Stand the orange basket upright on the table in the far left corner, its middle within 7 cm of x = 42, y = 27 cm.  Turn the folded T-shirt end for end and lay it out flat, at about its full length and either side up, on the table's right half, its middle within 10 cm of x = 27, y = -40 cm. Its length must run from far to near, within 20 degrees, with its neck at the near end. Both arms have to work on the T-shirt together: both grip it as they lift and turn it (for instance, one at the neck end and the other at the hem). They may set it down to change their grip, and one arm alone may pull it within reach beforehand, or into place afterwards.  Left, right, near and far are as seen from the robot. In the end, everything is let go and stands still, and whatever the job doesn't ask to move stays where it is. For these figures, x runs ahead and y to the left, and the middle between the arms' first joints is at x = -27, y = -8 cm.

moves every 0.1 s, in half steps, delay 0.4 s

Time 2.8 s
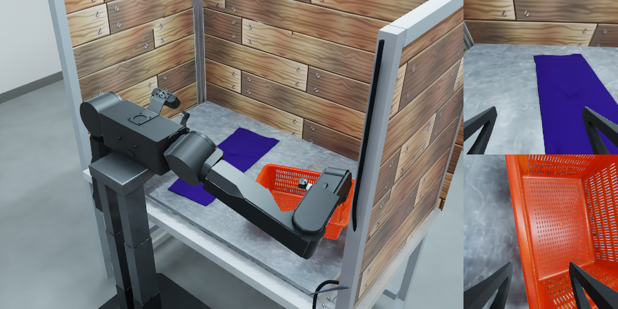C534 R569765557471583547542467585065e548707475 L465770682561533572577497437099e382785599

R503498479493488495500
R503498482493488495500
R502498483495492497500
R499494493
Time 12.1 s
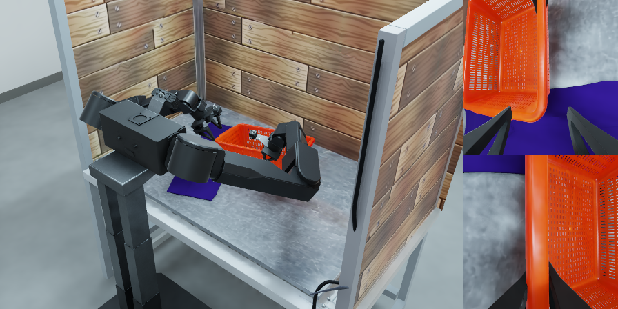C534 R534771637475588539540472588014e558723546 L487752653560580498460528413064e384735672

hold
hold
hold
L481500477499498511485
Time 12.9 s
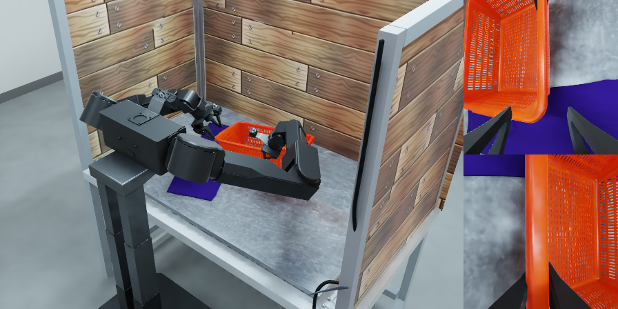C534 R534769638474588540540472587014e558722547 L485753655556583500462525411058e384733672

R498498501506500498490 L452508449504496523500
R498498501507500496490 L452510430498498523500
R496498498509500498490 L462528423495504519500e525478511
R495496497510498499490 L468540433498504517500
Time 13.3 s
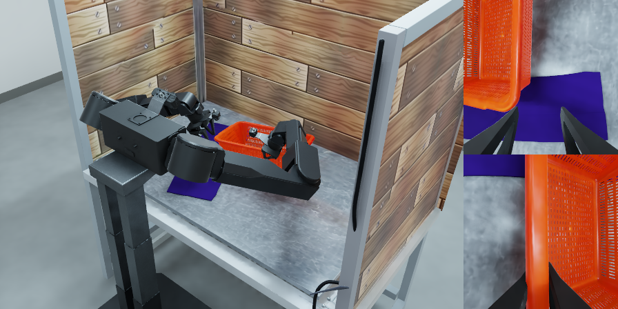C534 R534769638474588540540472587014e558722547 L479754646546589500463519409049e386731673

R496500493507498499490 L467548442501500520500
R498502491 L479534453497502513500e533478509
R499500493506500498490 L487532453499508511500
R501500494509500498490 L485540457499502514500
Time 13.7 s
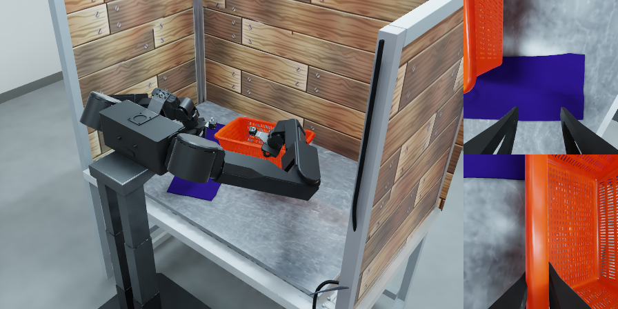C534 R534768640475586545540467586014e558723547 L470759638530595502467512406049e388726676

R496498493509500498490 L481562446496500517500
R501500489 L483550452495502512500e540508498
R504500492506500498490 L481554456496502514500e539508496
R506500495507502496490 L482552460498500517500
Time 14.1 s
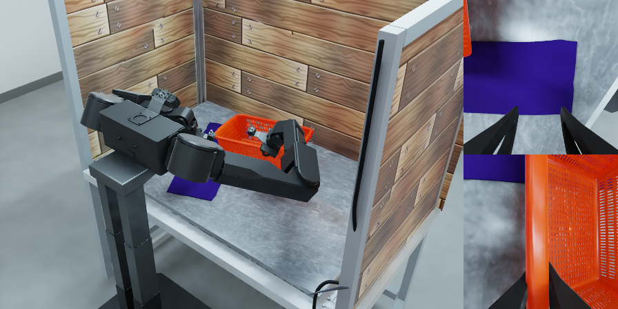C534 R533767641475584548538463585014e558724546 L466767633518598503469509405049e393723677

R503500495509502498490 L490552459499500514500
R499500493506500498490 L492548465496500511500e540512492
R502500493506502498490 L487548469495500509500e533502496
R503500497506502498490 L493536480499504506500
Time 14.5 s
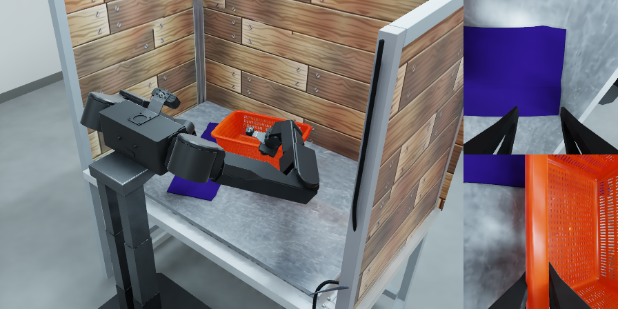C534 R532767642476582551537459583014e557725546 L461778626507600502471504404049e399725677

R501502494 L505524488
R501502494504500499490 L504524486e530492498
R501500494 L503522485e535484502
R498500494 L500514487
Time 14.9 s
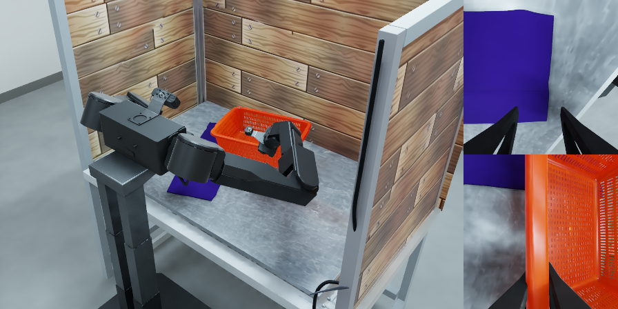C534 R531766644477580555537455581014e557727545 L458787621499600500473500404049e405727676

R498500494504500499490 L507510489
R501500494 L501516486e531488497
R501502494 L503518485498502501500e537486498
R501502494 L502508490
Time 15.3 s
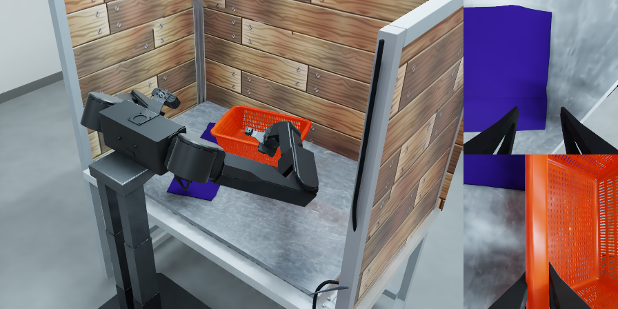C534 R531766644477579557537453580014e557727545 L458791620500600501472500404049e409725676

R502502493 L509502492
R504502492 L504502492e514496498
R504502492 L505502491
R504502492 L506498492
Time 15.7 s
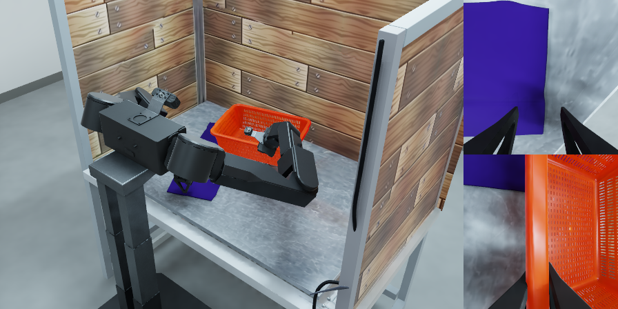C534 R531766645477579558536452580014e557727545 L458794619499600500472500404049e412723676

R504502492 L508498491
R501504494 L508498494
R500502497 L502500496
hold
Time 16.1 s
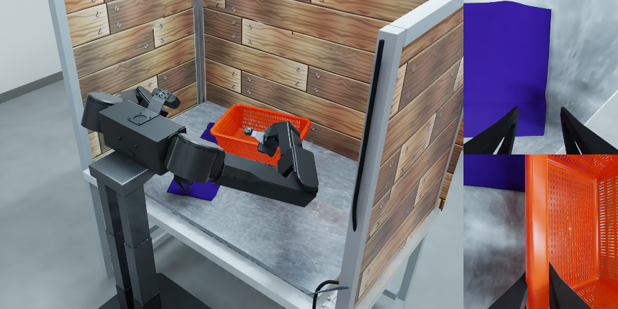C534 R531766645477578558536452580014e557728545 L458794619499600501472500404049e414722676

R503498497
R503500497
R503502497
R505502496
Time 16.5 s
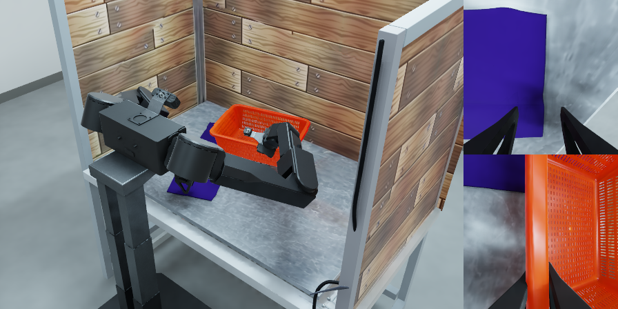C534 R530766644477578558536452580014e557728544 L458794618499600500472500404049e415722676

R505502496
hold
hold
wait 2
L502506499
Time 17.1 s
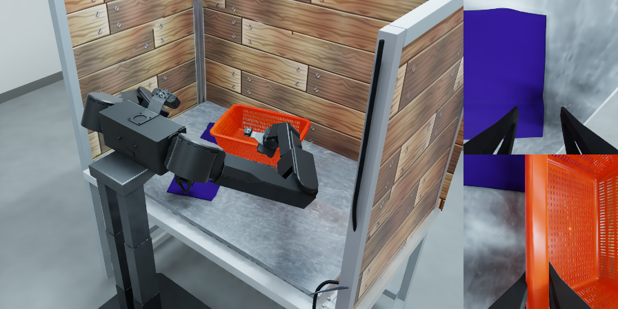C534 R530766644477578558536452580014e557728544 L458794618499600500472500404049e415722676

L504512499
L503514500
L500516503e512496498
L497520500e512496498
L496516501
L502512509
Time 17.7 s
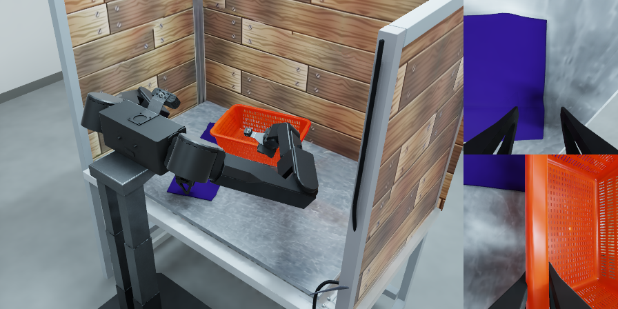C534 R531766644477578558536452580014e557728544 L460795618500600500472500404049e415722676

L501516507
L497516505
L497518503
L494518499
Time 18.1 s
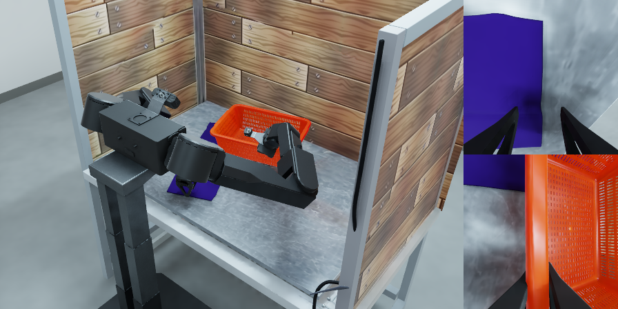C534 R531766644477578558536452580014e557728544 L460797618500600500471500404049e417723675

L494520499
L492522496
L491524495
L491524495
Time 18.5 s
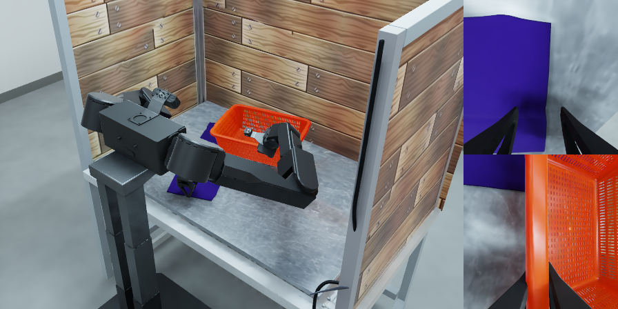C534 R531766644477578558536452580014e557728544 L461799619501600501472501404049e417723675

L491526495
L500500500500500500500
L500500500
L500498500
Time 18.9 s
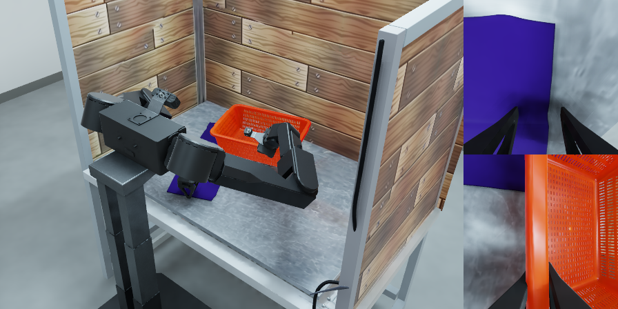C534 R531766644477578558536452580014e557728544 L461801619501600501472501404049e417724675

L497498497
L497496497
L497498497
L497500497500500500460
L496500498500500500460
L497500497500502500464
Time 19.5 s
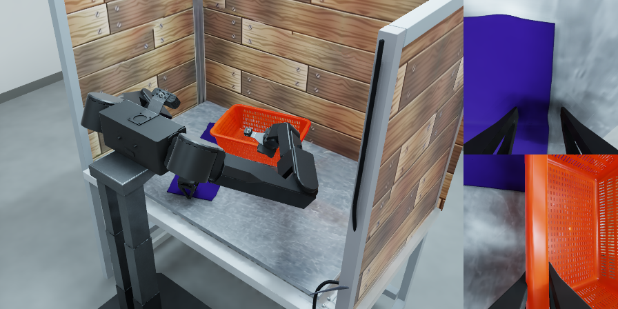C534 R531766644477578558536452580014e557728544 L461801619501600501472501404049e418724675

L495506504501500502484
L497506505501500502492
L497504505500500500492
L497504505500498500492
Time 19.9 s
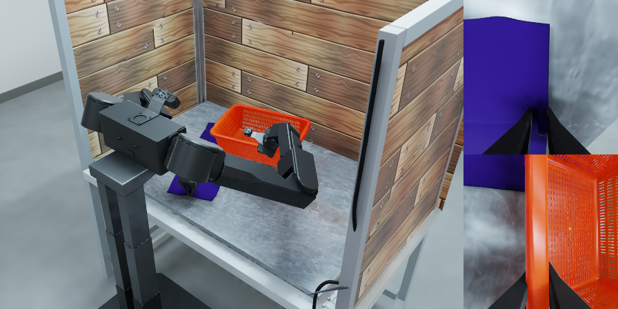C534 R531766644477578558536452580014e557728544 L461800618501600500471501404012e418724675

L497504503
hold
hold
L501494492501506502492
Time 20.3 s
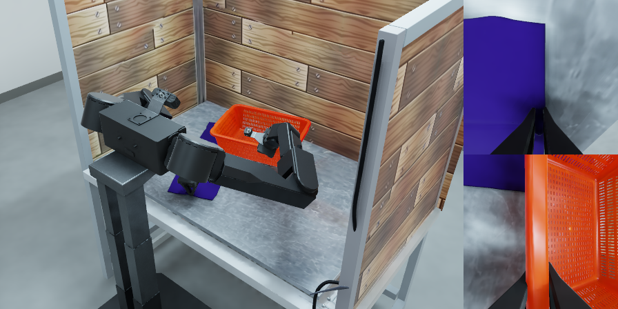C534 R531766644477578558536452580014e557728544 L461801618501600500471501404008e418724674

L503486479501514502492
L504486473498518501492
L507488468497524500492
L508490470499524498492
L509488474500524497492
L510488471499524498492
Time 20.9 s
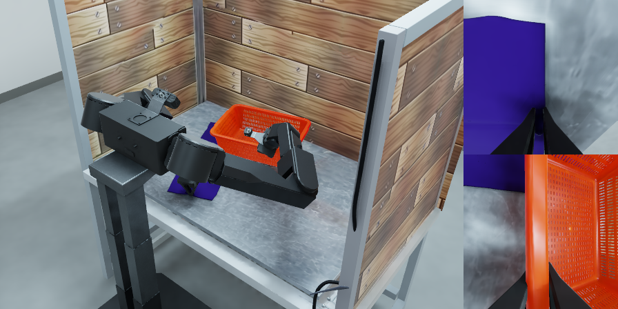C534 R531766644477578558536452580014e557728544 L461800617500600501466501406008e420724674

L509488474500522500492
L511488475500520500492
L511490478500520497492e518500493
L510490487500516497492e512500495
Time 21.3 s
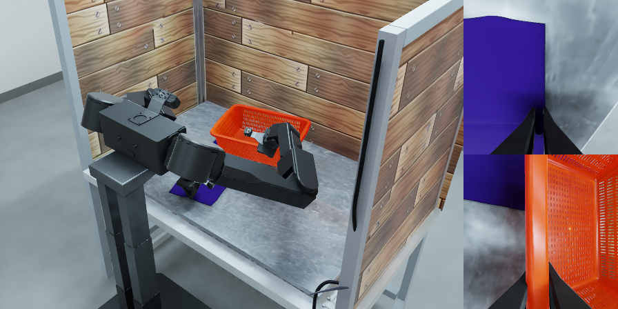C534 R531766644477578558536452580014e557728544 L462800613500600500454500411008e424723673

L507494484499512498492
L509494480500514500492
L509492477497516500492
L508492485499510498492
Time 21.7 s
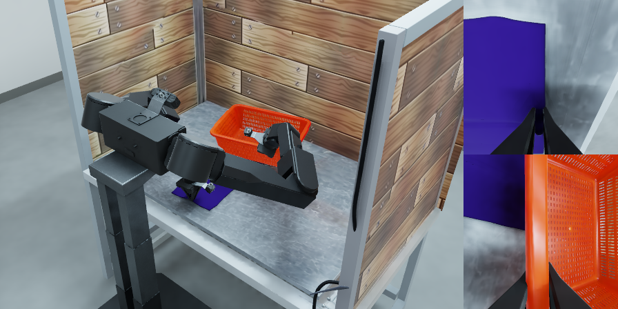C534 R531766644477578558536452580014e557728544 L462800609500600501442501419008e429723671

L506492498
L506492501
L506492501
L506492501
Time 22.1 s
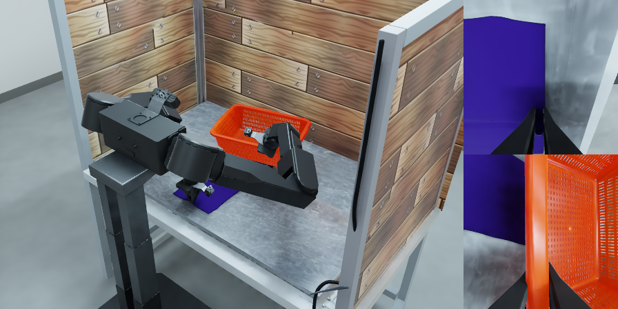C534 R531766644477578558536452580014e557728544 L463800606499600500436499423008e431723671

L504494499
L502496496
L500496497
L500498497
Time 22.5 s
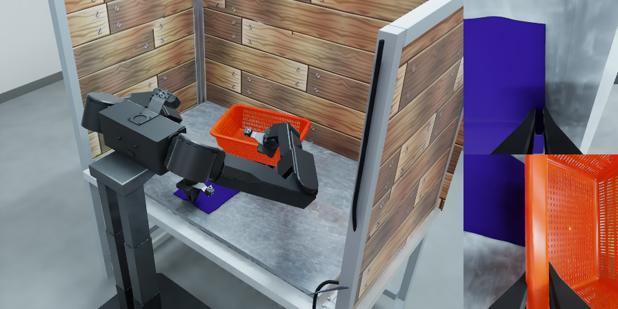C534 R531766644477578558536452580014e557728544 L463799606500600500435500424008e431723670

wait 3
L500498500500500500540
L500498500500500500540
L500500500500500500540
L500500500500500500528
L500500500500500500515
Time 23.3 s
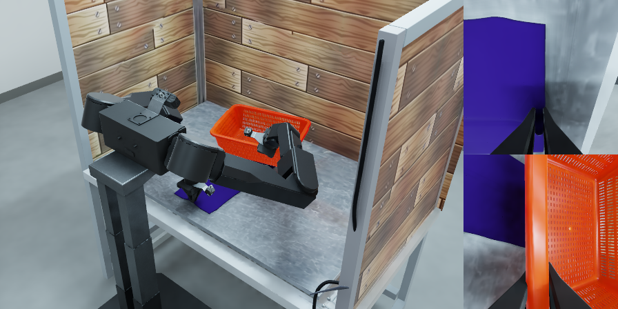C534 R531766644477578558536452580014e557728544 L464799606500600501435501424012e431722670

L500500500500500500506
hold
hold
hold
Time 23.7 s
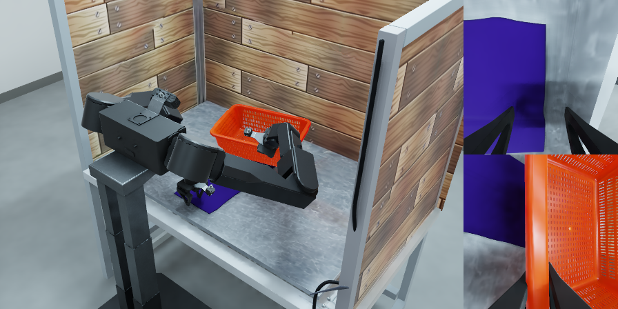C534 R531766644477578558536452580014e557728544 L464799606500600501435501424061e432722670

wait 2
L497458503
L497414505
L507386520496498485500
L510388534494496477500
L498402551495490478500
L502402553495492475500e417412535
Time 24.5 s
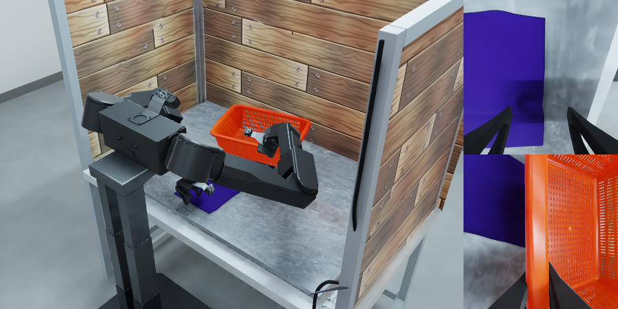C534 R531766644477578558536452580014e557728544 L463795607498600502436500424064e431720671

L507400552495492473500e412412529
L507400559497492471500
L507408559494490474500
L512412568495488473500
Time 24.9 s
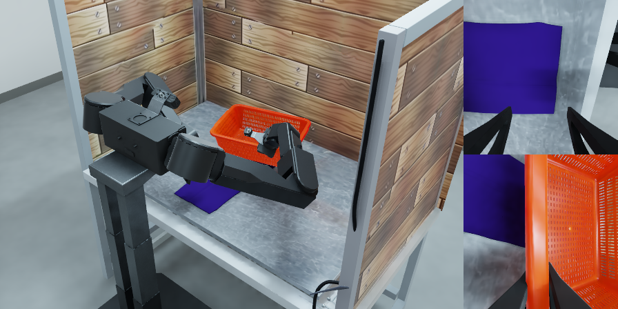C534 R531766644477578558536452580014e557728544 L466775613511599499438506421064e421705678

L523432569498490473500
L529456572498488476500
L529474569497488481500
L534482581499486483500e449510498
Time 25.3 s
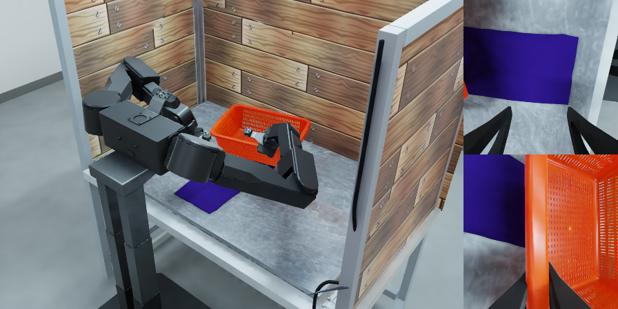C534 R531766644477578558536452580014e557728544 L468757624530595496444514419064e404692681

L539490582499486483500e459518498
L540502579497484484500
L518516553496488493500
L513512547498490494500
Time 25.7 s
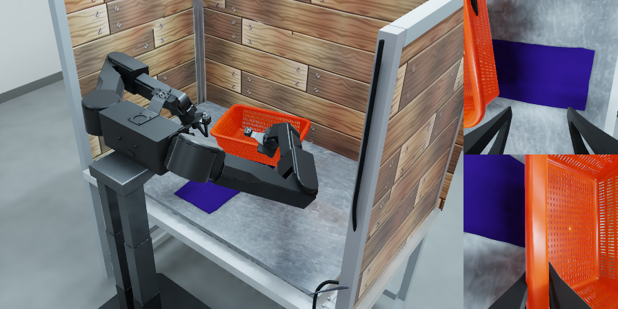C534 R531766644477578558536452580014e557728544 L473748634544589494448521417064e391687681

L512508542498494494500
L513510547498492494500
L507510543498490494500
L504512536497492497500
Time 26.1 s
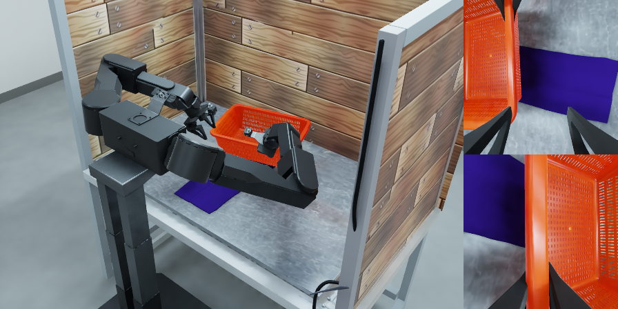C534 R531766644477578558536452580014e557728544 L481746644554584496454525415064e387689681

L502512530499494498500
L503510529499492498500
L502510527499494498500
L502512524497494497500
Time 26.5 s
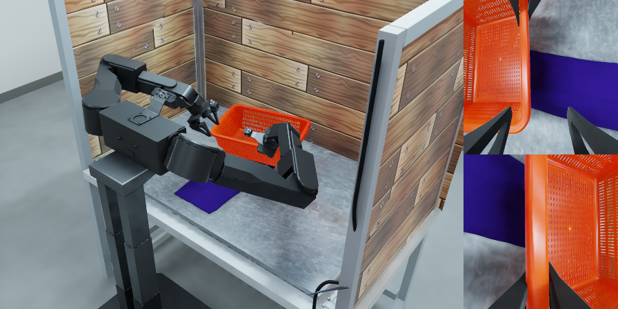C534 R531766644477578558536452580014e557728544 L484745649558581496457526414064e386689681

L502512527499494498500
L497514521
L496510517
L495510512
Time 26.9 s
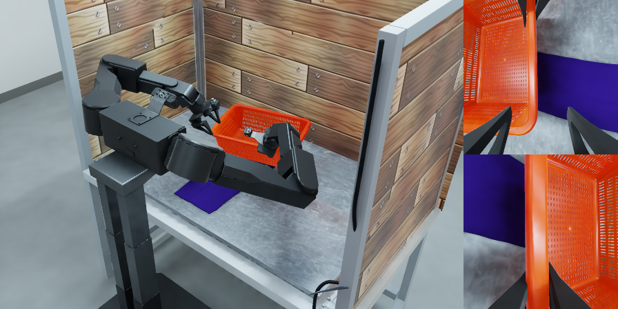C534 R531766644477578558536452580014e557728544 L486745651560580496458527413064e386689681

L493510511
L493510511
L493510511
L495508509
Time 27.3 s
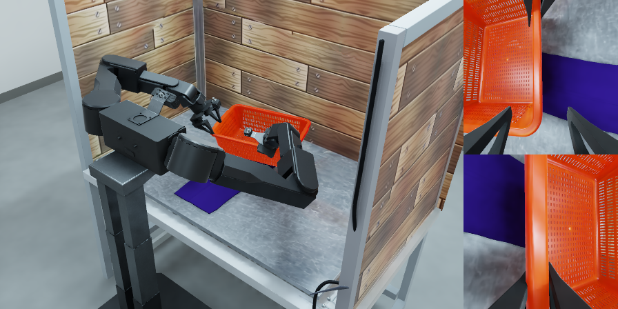C534 R531766644477578558536452580014e557728544 L486746653560580497459527413064e386690681

L498506507
L500502503
hold
hold
hold
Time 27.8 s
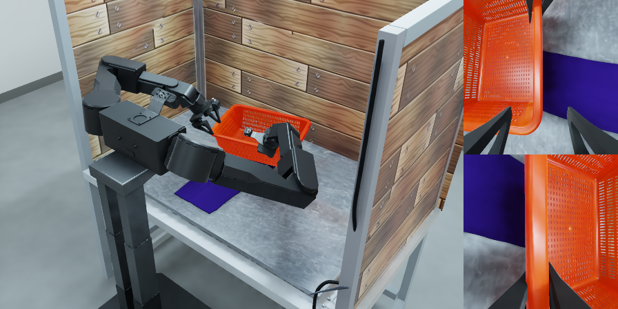C534 R531766644477578558536452580014e557728544 L486747654560580497460527412064e385691681

L516524500
L533546502500498500500
L537558498
L537552485497502505500
L529542489
L519526495
L515524493
